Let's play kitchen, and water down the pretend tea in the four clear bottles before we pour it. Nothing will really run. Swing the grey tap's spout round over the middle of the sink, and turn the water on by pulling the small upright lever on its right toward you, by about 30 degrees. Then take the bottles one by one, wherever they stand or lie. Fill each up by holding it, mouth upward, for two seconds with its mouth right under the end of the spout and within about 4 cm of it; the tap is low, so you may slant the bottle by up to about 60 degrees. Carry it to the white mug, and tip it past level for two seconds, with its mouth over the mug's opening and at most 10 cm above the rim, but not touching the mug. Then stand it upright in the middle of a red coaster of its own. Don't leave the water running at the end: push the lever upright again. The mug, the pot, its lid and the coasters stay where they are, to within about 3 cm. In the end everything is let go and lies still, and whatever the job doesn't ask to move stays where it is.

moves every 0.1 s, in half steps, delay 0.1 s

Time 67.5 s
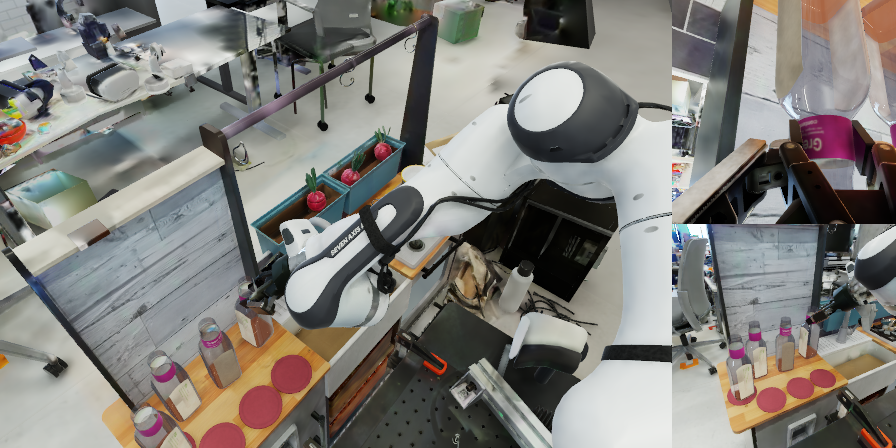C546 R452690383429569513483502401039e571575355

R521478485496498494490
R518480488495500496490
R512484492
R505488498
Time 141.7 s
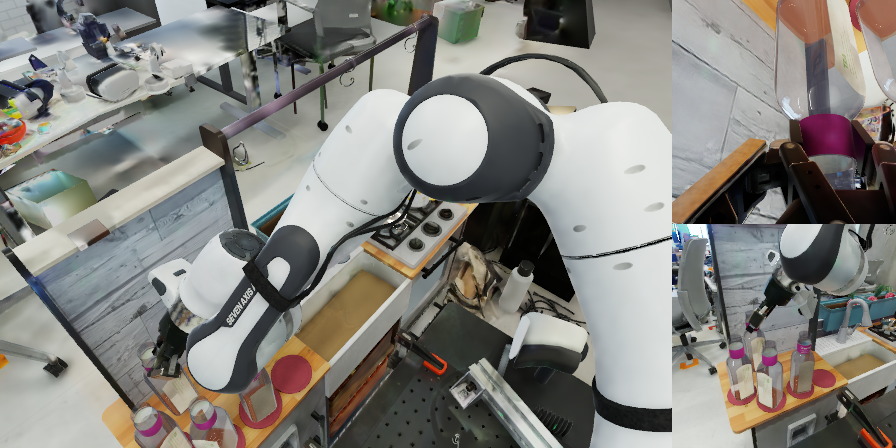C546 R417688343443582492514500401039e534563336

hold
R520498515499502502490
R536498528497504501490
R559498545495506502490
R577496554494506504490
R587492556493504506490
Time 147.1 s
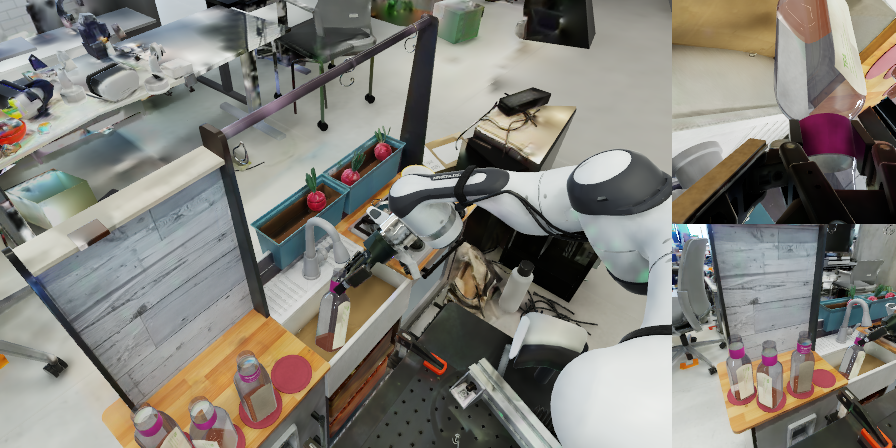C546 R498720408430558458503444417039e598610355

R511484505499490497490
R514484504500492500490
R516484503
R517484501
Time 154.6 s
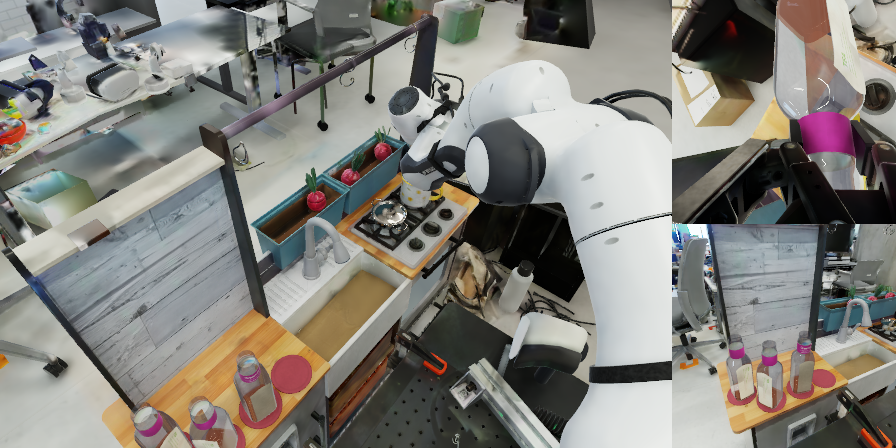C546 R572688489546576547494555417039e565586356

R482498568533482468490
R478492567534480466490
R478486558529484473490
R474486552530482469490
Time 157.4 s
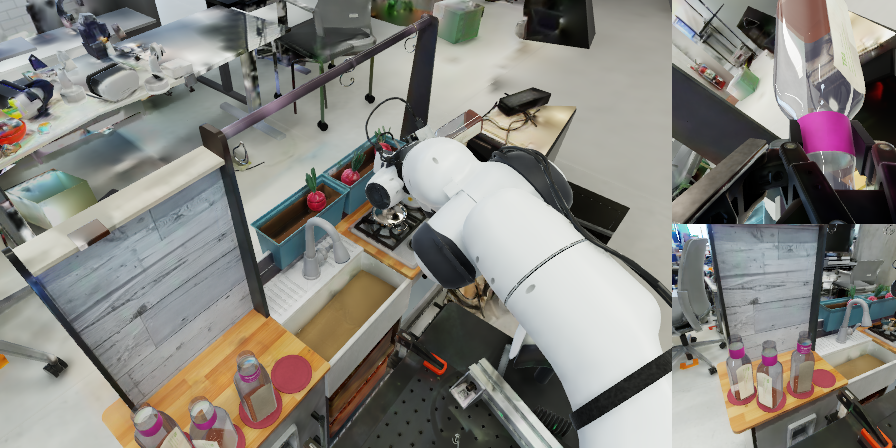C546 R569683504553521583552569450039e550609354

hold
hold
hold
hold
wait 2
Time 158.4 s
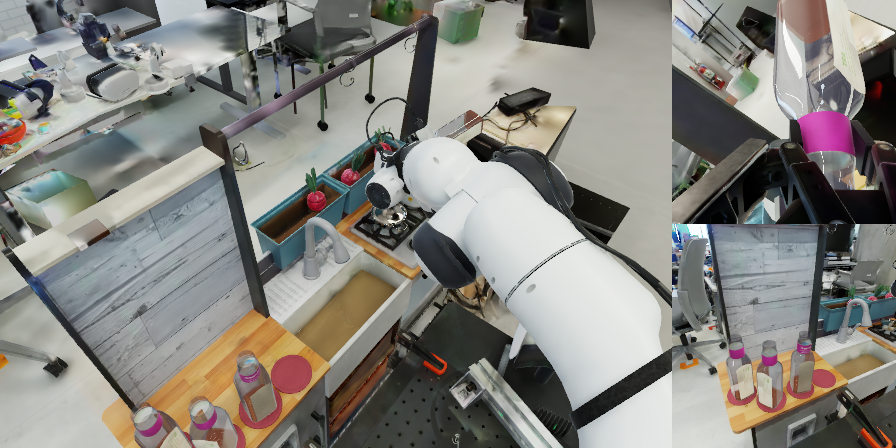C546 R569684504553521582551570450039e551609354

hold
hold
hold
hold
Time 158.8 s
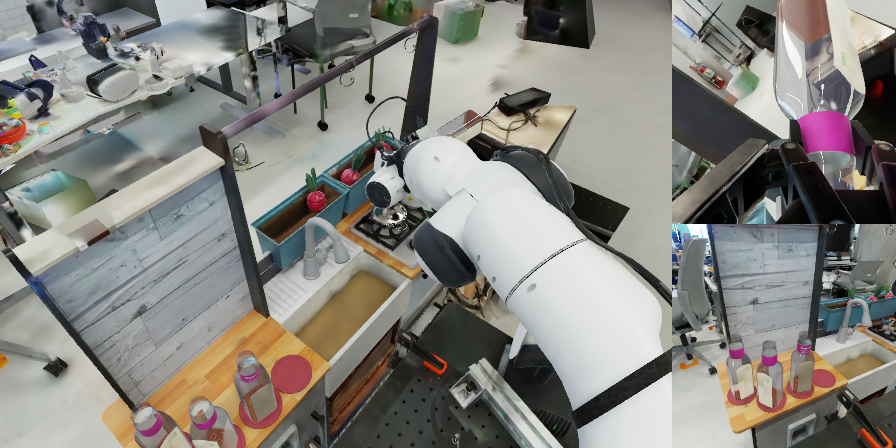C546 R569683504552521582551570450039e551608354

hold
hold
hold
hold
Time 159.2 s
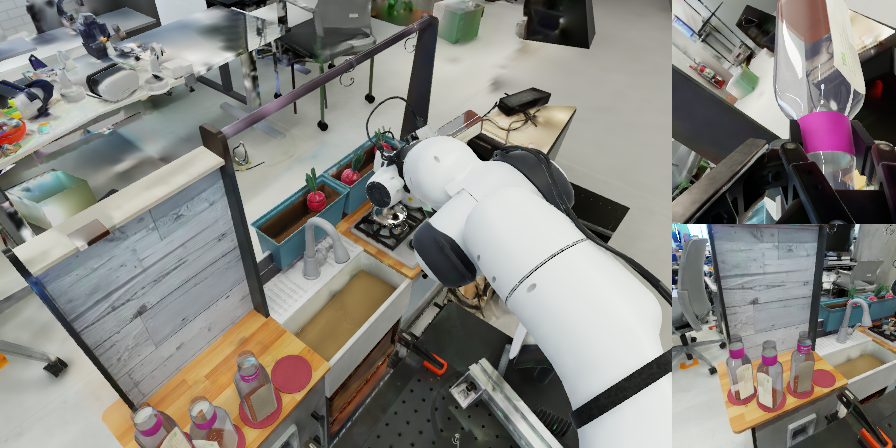C546 R569683504552521582551570450039e551608354

hold
hold
hold
R501504498496502505490
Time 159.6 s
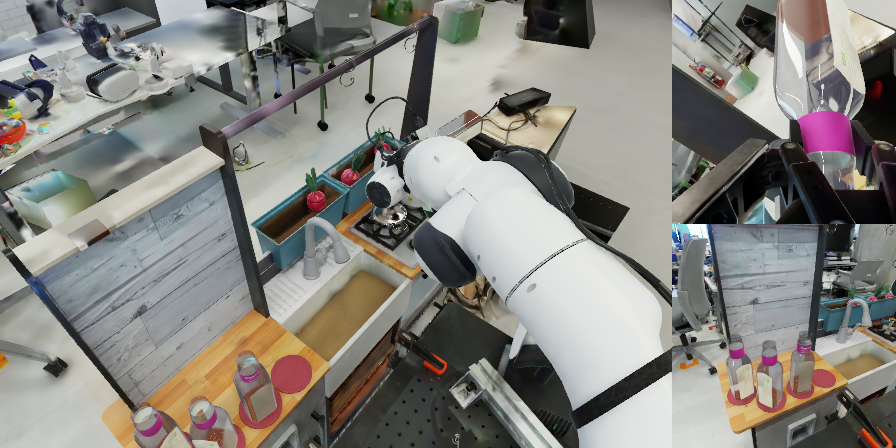C546 R569683504552521582551569449039e551608354

R503506497495504511490
R504508495488506523490
R505512493483508534490
R508512486478510541490
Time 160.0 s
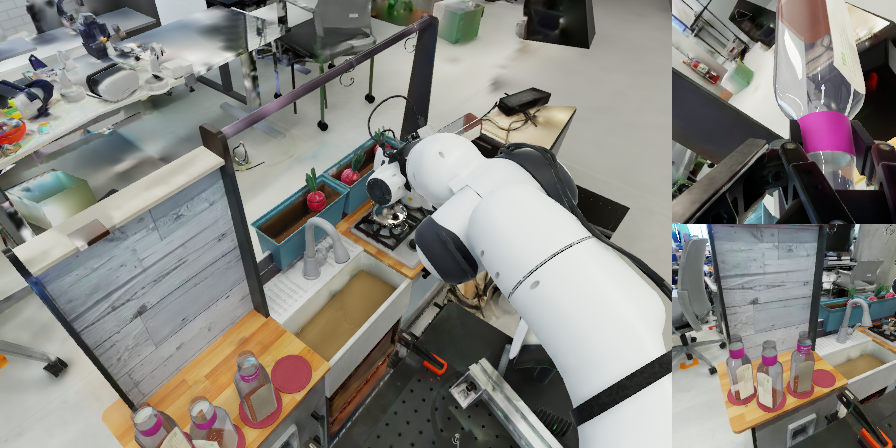C546 R568685504552527581547571447039e552607354

R509512480476512546490
R507508464474512547490
R502508449471512549490
R494500426469512543490
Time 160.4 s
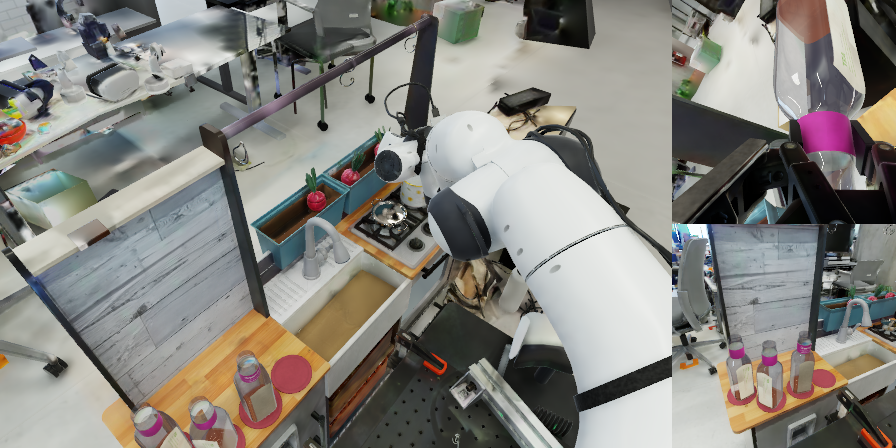C546 R568686501545549575526573436039e557597356

R490494405466512540490
R493494408470510531490
R491494398472508525490
R491494392473506523490
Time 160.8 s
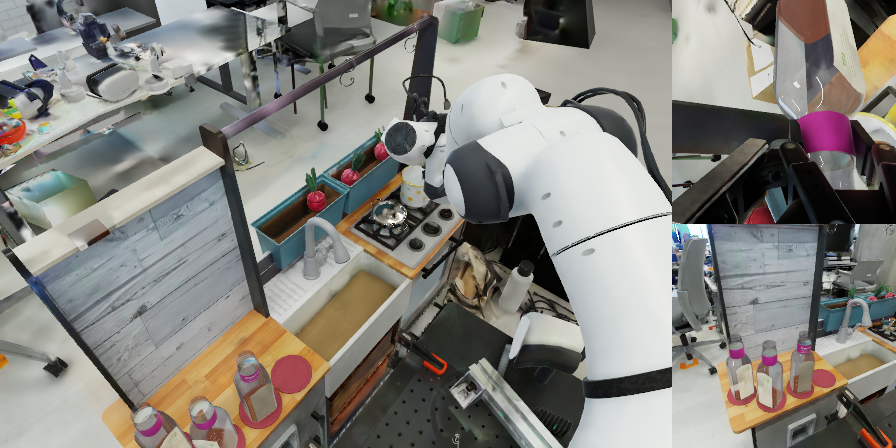C546 R564684492536565566513567427039e560583355

R495498389474506521490
R494498385474506521490
R494496385474506520490
R503498406480506516490
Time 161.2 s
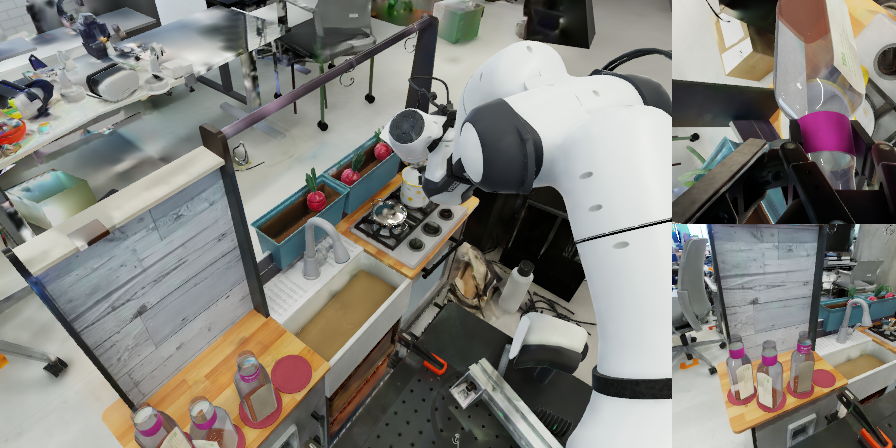C546 R559684481529575560508561421039e562572352

R500500407481506514490
R498502406480506516490
R508506425484506513490
R504506424484506513490
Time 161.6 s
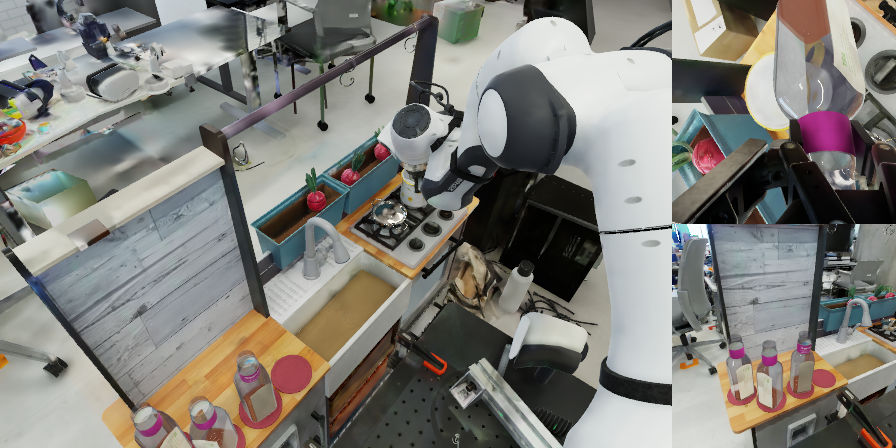C546 R552683467521582553505553416039e564562348

R501506420484504513490
R500508424486506513490
R493508419486504513490
R492508416485504515490
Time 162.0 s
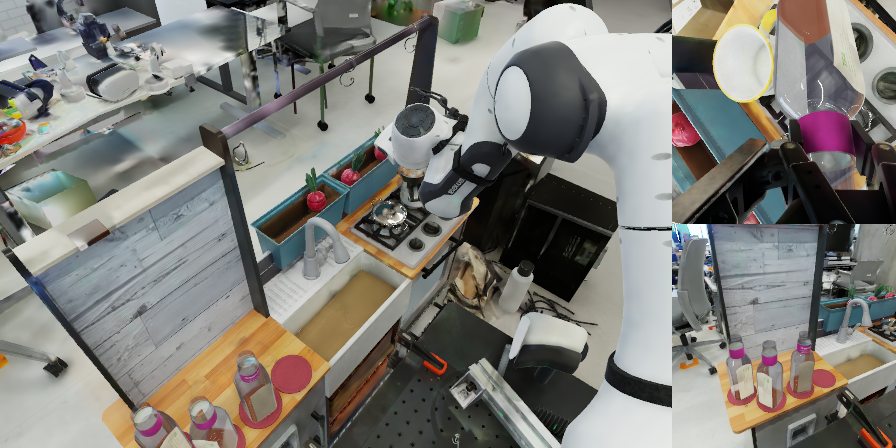C546 R547683459515586549504549413039e566556345

R487508412483504515490
R501506431486506512490
R501508431486506512490
R496508431486506512490
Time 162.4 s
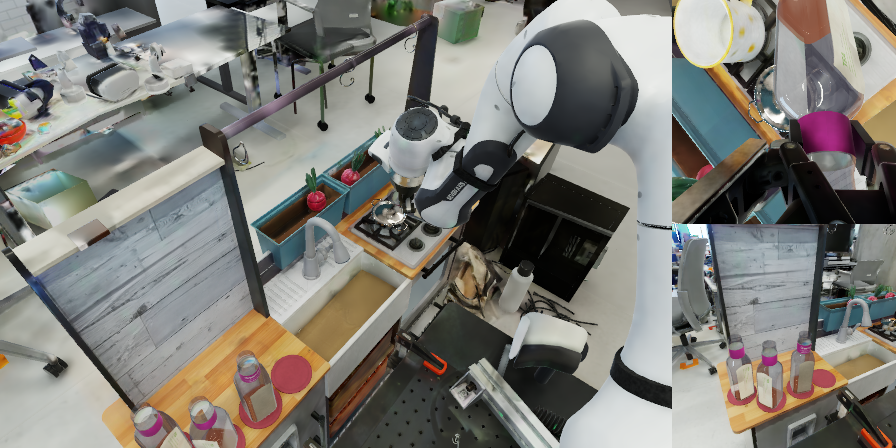C546 R539684446507590543504543410039e567551342

R489512424486504513490
R501510442487506510490
R500510439486506512490
R496510438488506512490
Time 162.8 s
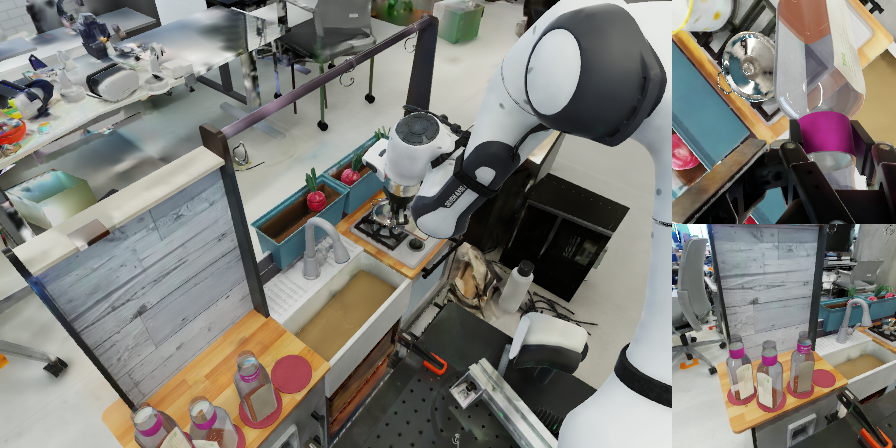C546 R532685436500592538504538408039e569548340

R488512430487504514490e511480485
R501512446489506511490
R497512445487506510490
R494510443487506510490
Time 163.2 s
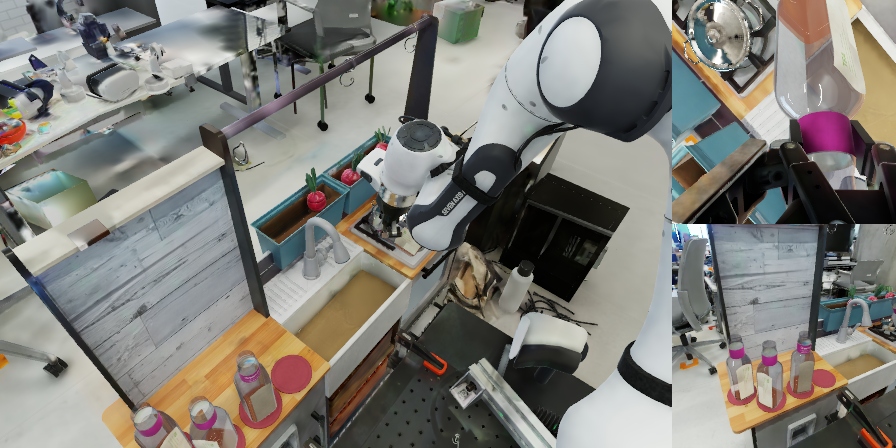C546 R526686426493594533505534406039e570546338

R485512437488504512490
R497510451489506511490
R493512449489506511490
R489512448488506512490
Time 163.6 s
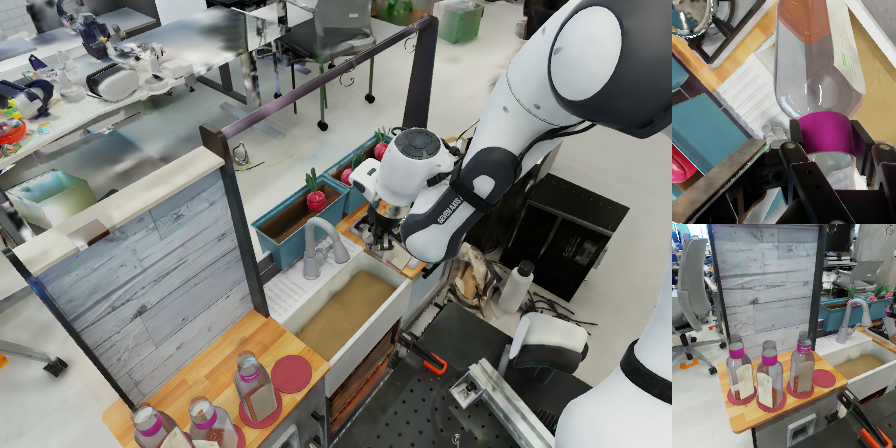C546 R519686417487595529507530405039e571544337

R483512443487506514490
R478514439486506513490
R476514438486504513490
R478512443486504513490
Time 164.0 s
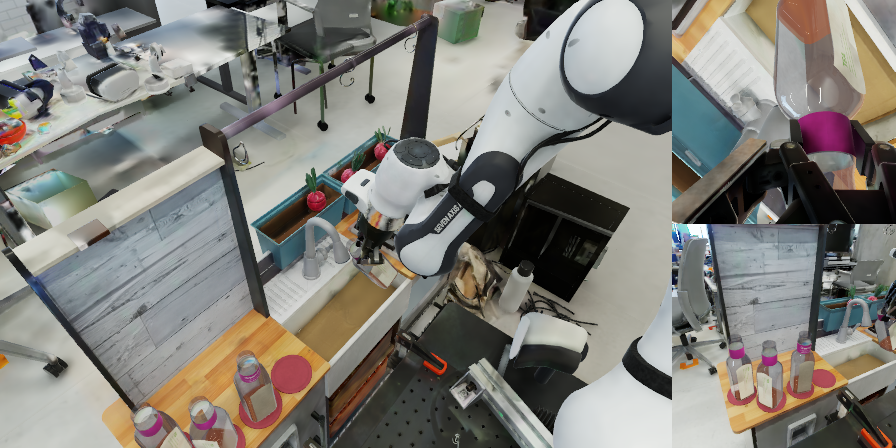C546 R511687406479595523509525404039e573544337

R476512444487504514490
R473514445485506515490
R472516449485506515490
R465518448484504517490
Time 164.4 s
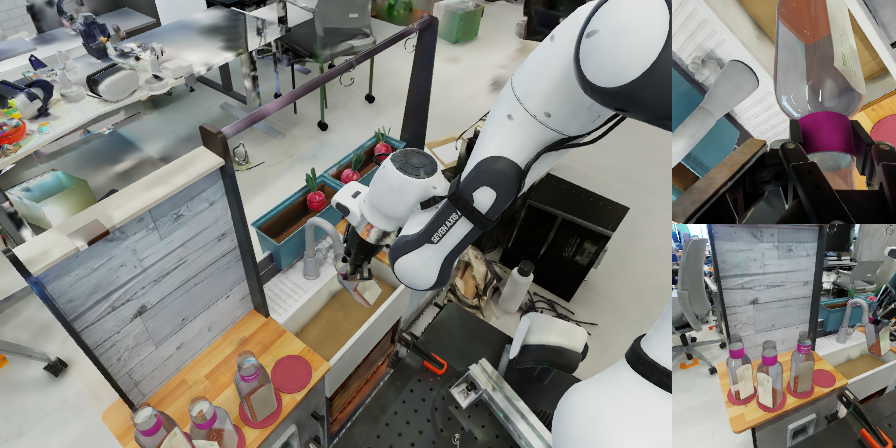C546 R503687395472594517512521403039e575543336

R461520449483504519490
R456522449483504521490
R470522468485506515490
R468522469484506517490
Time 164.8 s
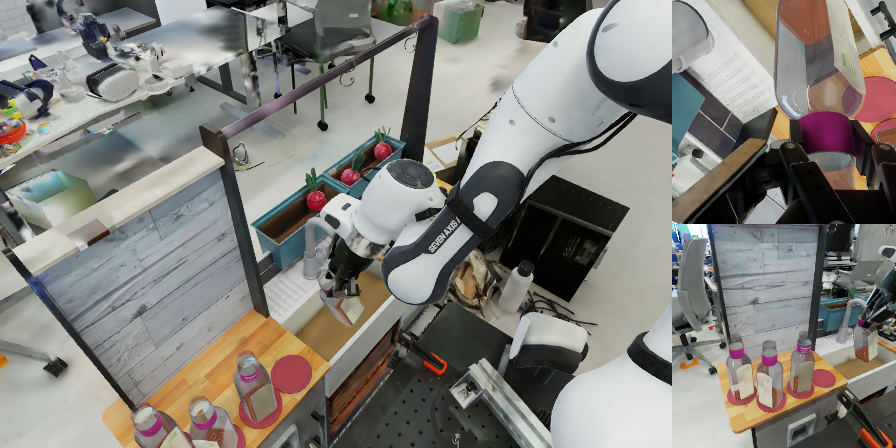C546 R495687384464593510515516403039e577545337

R464520467484506517490
R455518457481506520490
R469520472482508516490
R465520470481506518490
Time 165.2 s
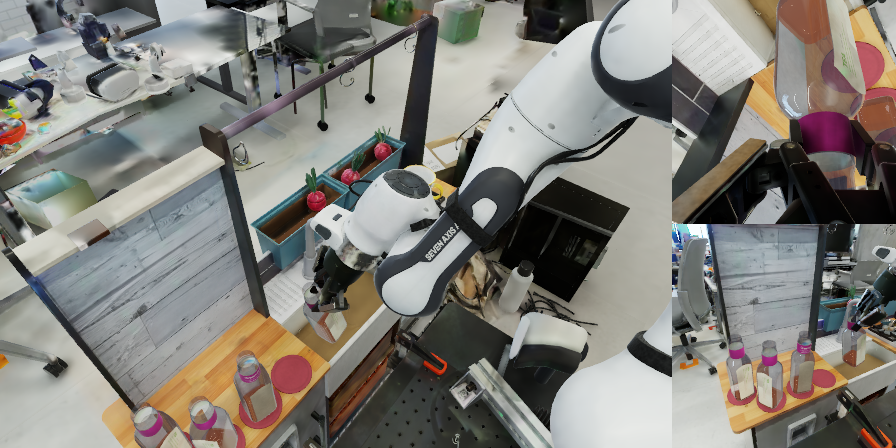C546 R486687373456590502518512402039e580548340

R461520468481506518490
R454520461480504522490
R465520474482506516490
R470528479482506516490
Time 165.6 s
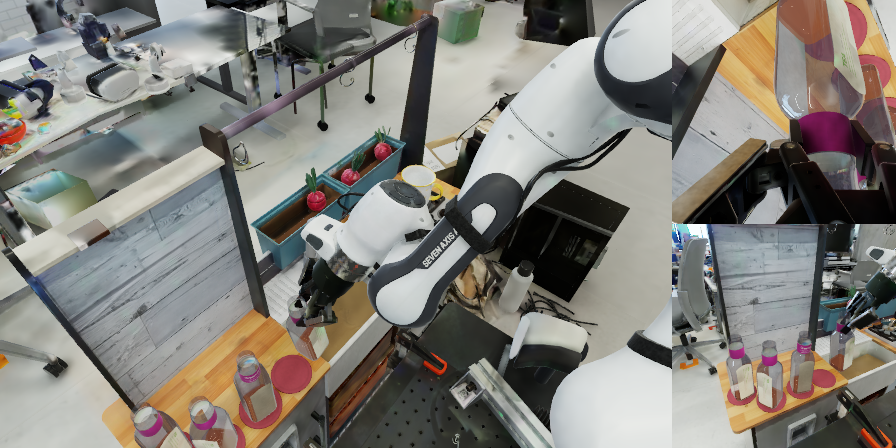C546 R479686365449586495522508403039e582553343

R476532485483508515490
R477536488483508515490
R478536491484508513490
R481534499485508511490
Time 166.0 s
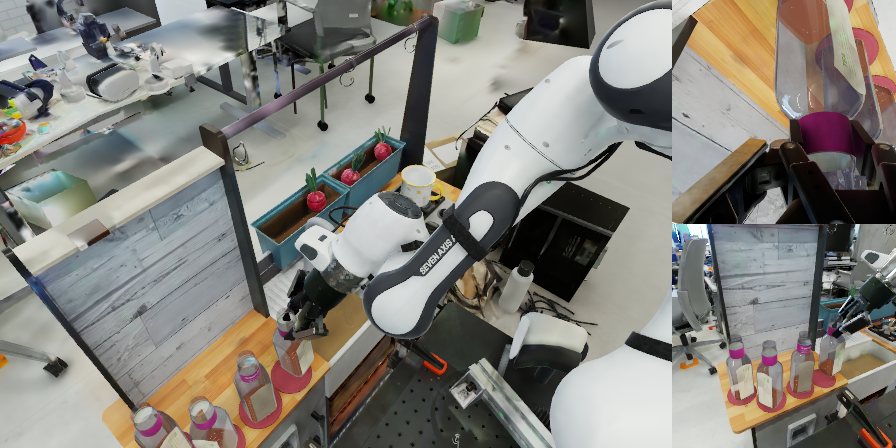C546 R474688359445583490524504403039e584558347

R489538511487510505490
R497540523490510504490
R502544527493512501490
R505546528493512501490e496540520
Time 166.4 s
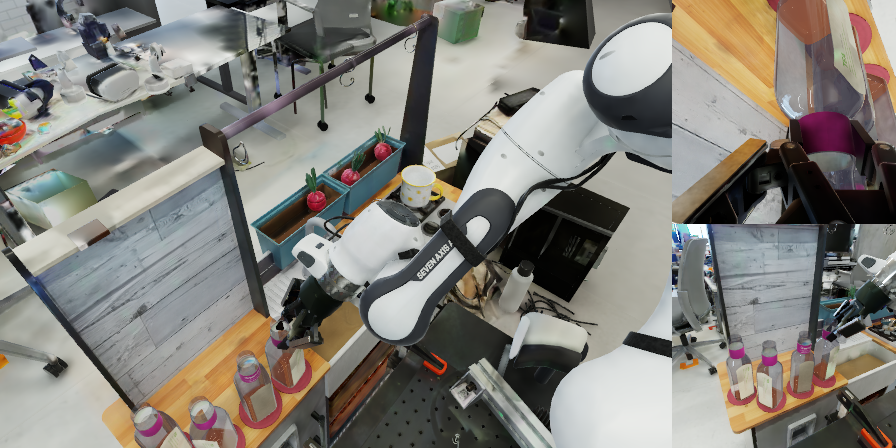C546 R472689357442581487525502403039e585562349

R507550529494512500490
R508552527494512500490
R506548526493512497490
R506542526493512497490
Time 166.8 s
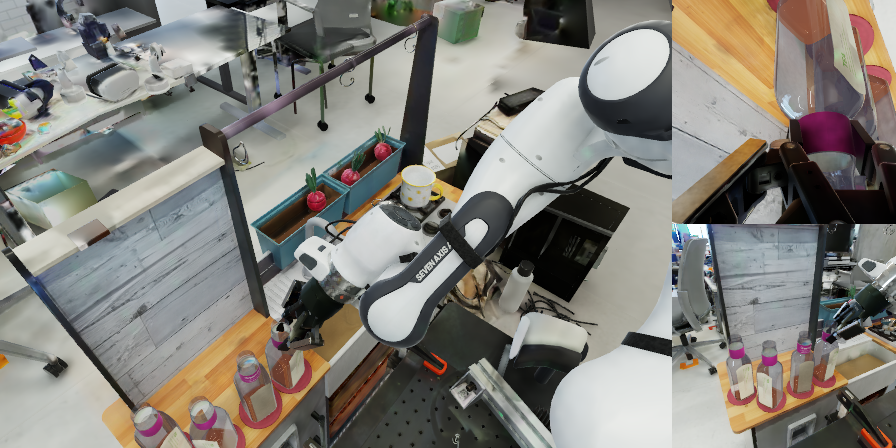C546 R472691357441580487525503403039e585564350

R505538528493512497490
R505536528495512496490
R508536527493512495490
R509536525493512495490
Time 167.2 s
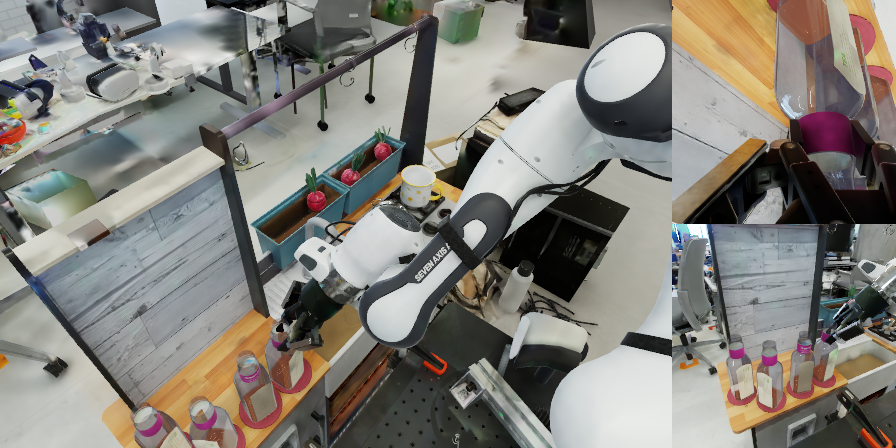C546 R472692357441580487525502403039e585565350

R506532522494510498490
R503524514496506498490
R500514506
R497504501
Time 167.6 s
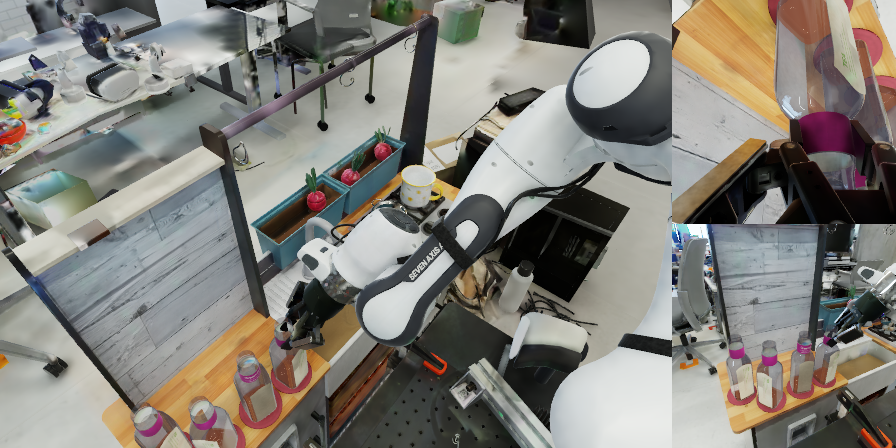C546 R473695360442580488520500402039e584567351

R500504500
hold
R500502500500500500522
R500500500500500500522
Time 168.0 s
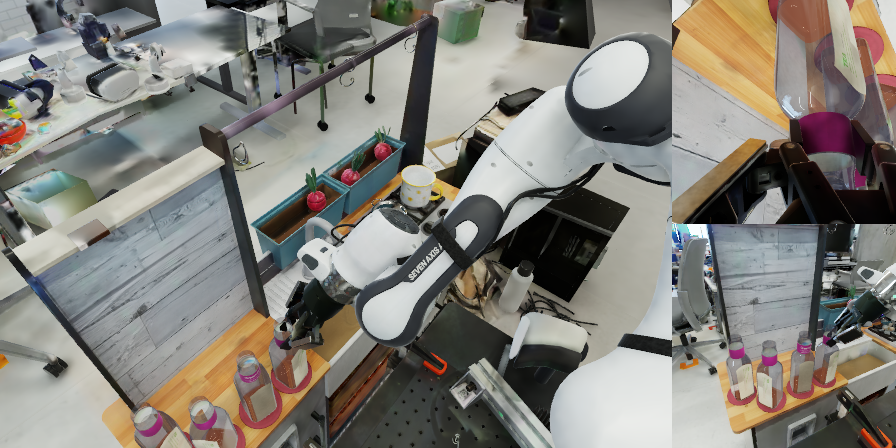C546 R473695360442580488520500402039e584567351

R503498499500500500522
R503496499500500500514
R513482499500500500505
R523468501
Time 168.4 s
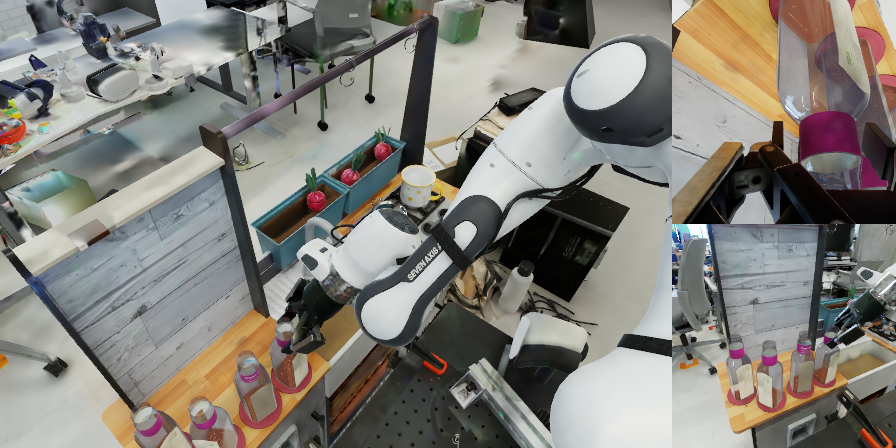C546 R472696361442580488520500402061e585567351

R537448505
R550432504
R571428511502496496500
R589430516505494493500
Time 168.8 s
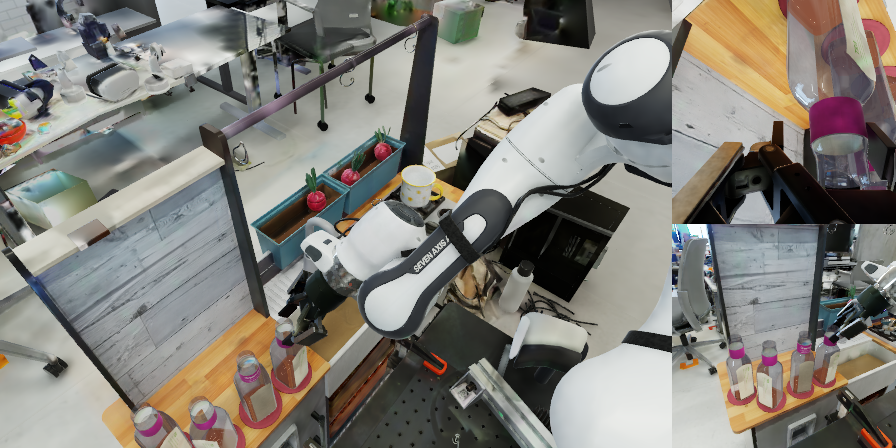C546 R474690364439579488519500402061e591566350

R597448532510490491460
R599464544515488489460
R593478548517486490460
R584488553520486489460
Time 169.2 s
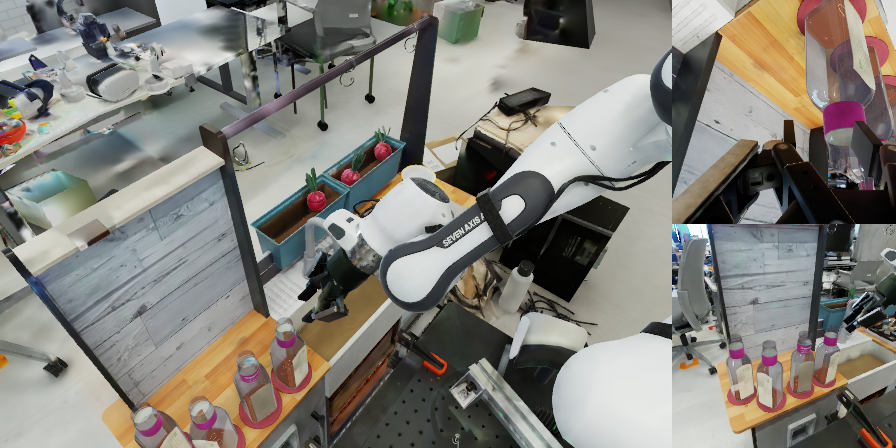C546 R486685372441580491521505402037e603564345

R579492559522484490463
R576494567523484488473
R576496571523484488483
R575498575522484490493
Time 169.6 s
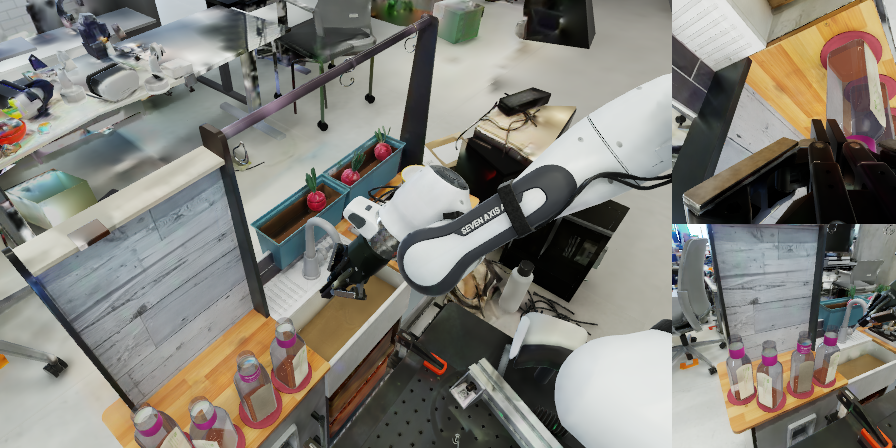C546 R495685382443582496526513404000e609563343

R573500574522484490500
R570502575521482491500
R566506575521482491500
R563508577520482493500
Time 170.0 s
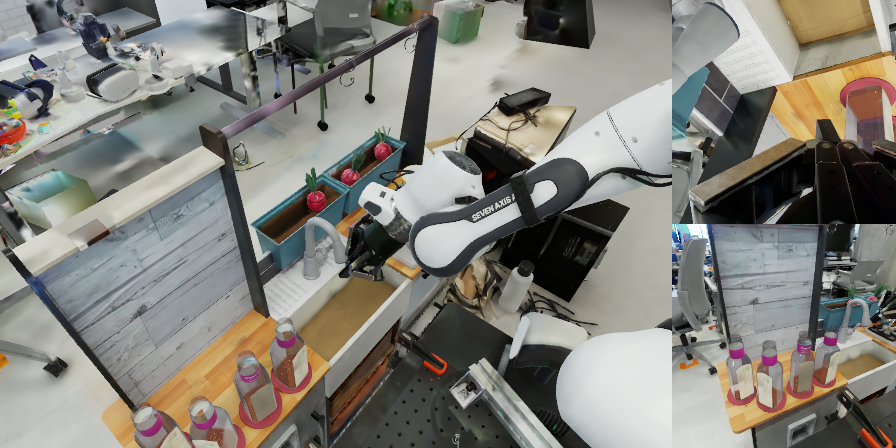C546 R505686394447585501533522408000e612564341

R557512581520482493500
R554518583520482493500
R550520582520482493500
R539528584520478493500
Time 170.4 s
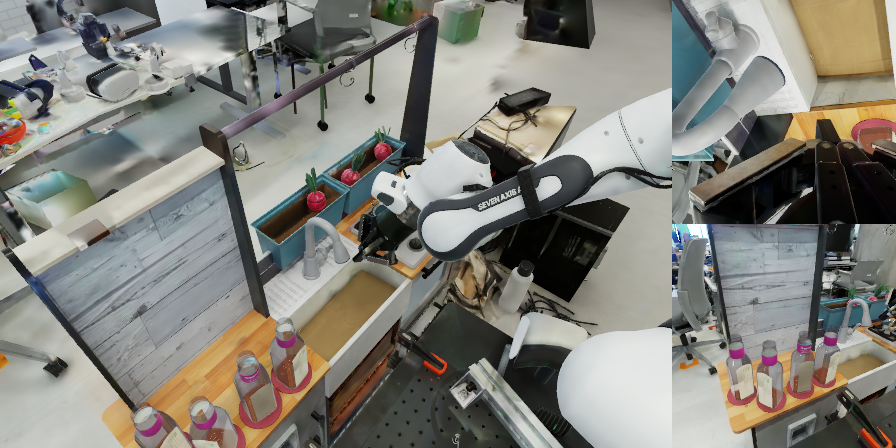C546 R512688407449586506541530414000e615569342

R528534583520476493500
R518536581518478494500
R499546580518476494500
R484554578518474494500
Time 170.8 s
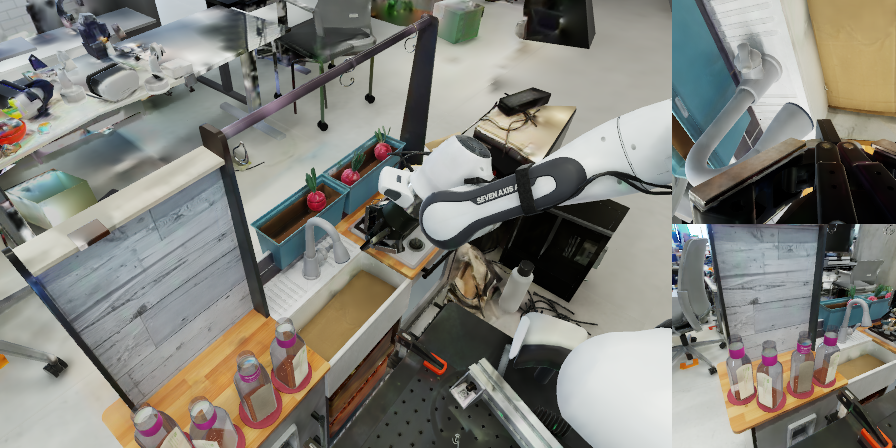C546 R515693418449586508550537421000e614577345

R474558576518472493500e461574540
R464566570518474494500e451576540
R457570562516476494500
R460564553511482494500
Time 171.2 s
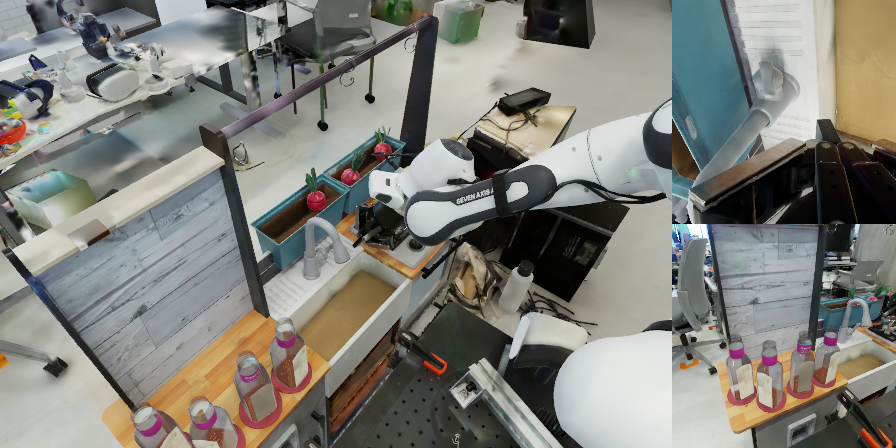C546 R509702427450586509560542432000e609586350

R466560540509488495500
R473556532504494495500
R484548523503496497500
R490540519
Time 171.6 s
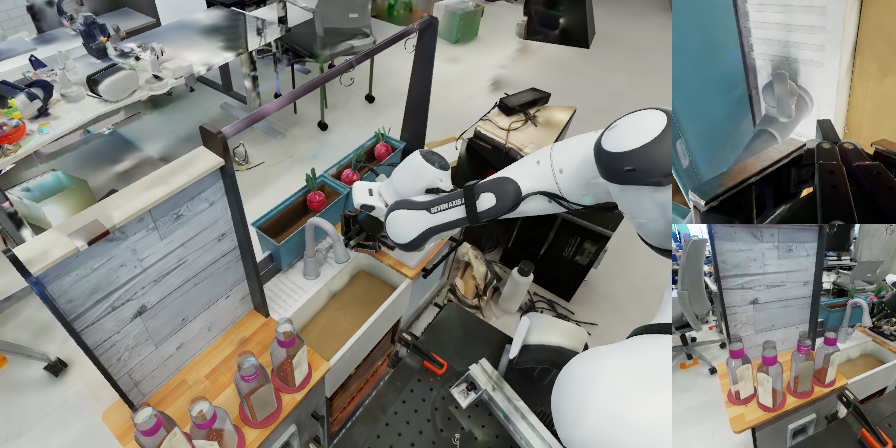C546 R503710430450586509563543436000e602594354

R497530518
R499524517
R497506523
R493492527
